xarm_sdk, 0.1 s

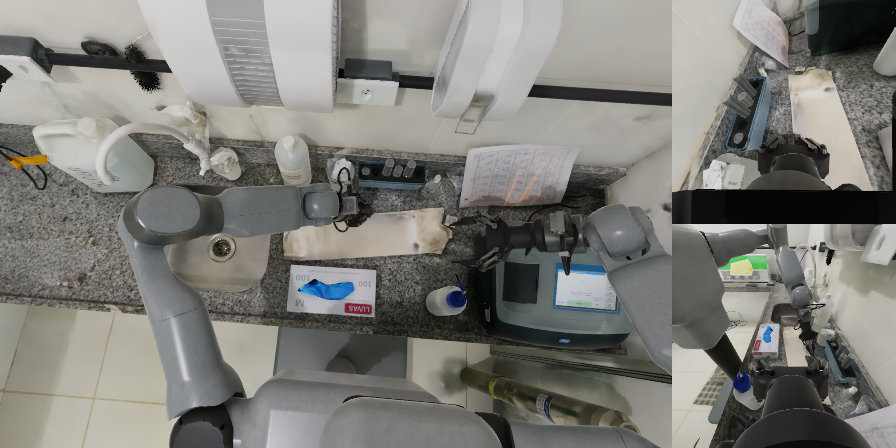R 381 -217 236, -2 78 -62, 100 3 1, 86. L 510 -42 18, 26 -51 -82, -96 -12 -24, 15. Camera 171 31 1082, 26 2 -96, 9 -100 0
right.set_servo_cartesian([380.5, -217.4, 236.5, 179.3, -51.7, 92.5])
right.set_gripper_position(814)
left.set_servo_cartesian([510.2, -42.2, 17.7, -163.9, -31.5, -91.7])
left.set_gripper_position(141)

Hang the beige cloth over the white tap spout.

right.set_servo_cartesian([380.6, -217.4, 236.7, 179.4, -51.7, 92.4])
right.set_gripper_position(826)
left.set_servo_cartesian([506.4, -42.3, 12.9, -164.7, -31.1, -91.8])
left.set_gripper_position(0)
